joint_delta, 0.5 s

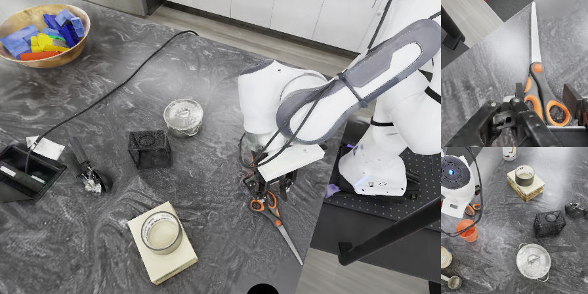R joints 20 -17 9 -149 38 121 55, 283 279 65, -32 39 -87, 77 63 0, 48. Camera 344 576 737, 14 -52 -84, -96 -27 0

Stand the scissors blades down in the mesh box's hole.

R527547511492525552480499
